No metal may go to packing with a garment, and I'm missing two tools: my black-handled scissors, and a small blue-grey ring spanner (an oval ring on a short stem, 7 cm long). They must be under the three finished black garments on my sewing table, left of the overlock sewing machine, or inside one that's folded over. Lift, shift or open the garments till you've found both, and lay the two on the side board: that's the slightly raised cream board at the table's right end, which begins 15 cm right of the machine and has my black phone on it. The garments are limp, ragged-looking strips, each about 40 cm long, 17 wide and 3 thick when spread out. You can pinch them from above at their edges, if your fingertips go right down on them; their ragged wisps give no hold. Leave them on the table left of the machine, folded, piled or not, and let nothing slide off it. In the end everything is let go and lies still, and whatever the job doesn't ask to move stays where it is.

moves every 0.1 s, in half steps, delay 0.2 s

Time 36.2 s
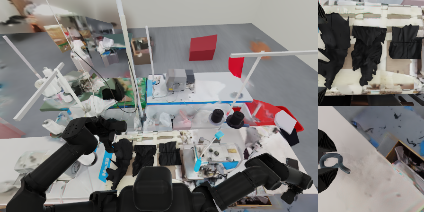C549 R709772307540589521439509579027e613673294 L435683340521598504502504400095e387632261

R502506499e502508496
hold
hold
hold
hold
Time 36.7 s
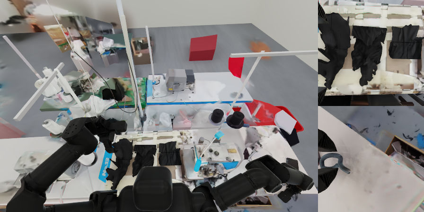C549 R709774307540589521442507581027e614675293 L435683340521598504502504400095e387632261

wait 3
R500504500
R500506500
R499506498
R500506500
R499508498
R501506497
R501506497
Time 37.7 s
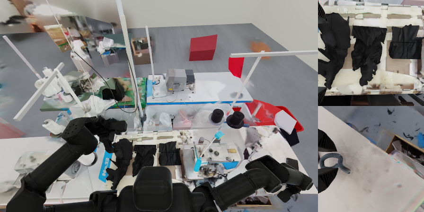C549 R709775308540589522442506581027e614676293 L435683340521598504502504400095e387632261

R501508497
R500510496
R500510496
R500500500
R500500500
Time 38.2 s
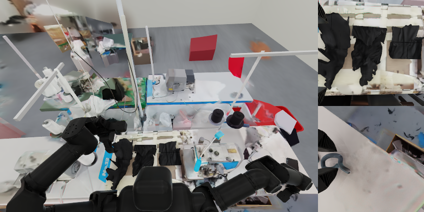C549 R709776308540589522442506581026e615676293 L435683340521598504502504400095e387632261

hold
hold
hold
hold
hold
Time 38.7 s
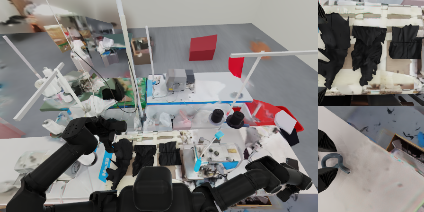C549 R709776308540589522442506581027e615677293 L435683340521598504502504400095e387632261

hold
R500500500502500499517
R500500500502500499517
R499500498500500500515
R501498502500500500507
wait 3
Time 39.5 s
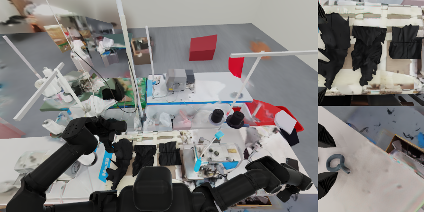C549 R709776308540589522442506581042e613673294 L435683340521598504502504400095e387632261

hold
R481458493
R465414489
R466384498
R468388506
R471388514
R471388518
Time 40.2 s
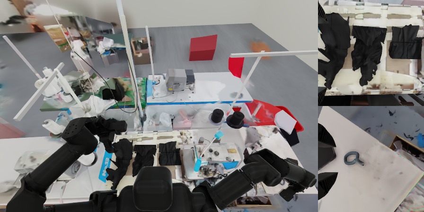C549 R703756308540589521442507581042e606661298 L435683340521598504502504400095e387632261

R470388516
R468388517
R457394522499502503500
R448400526499506506500
R435410531497512511500
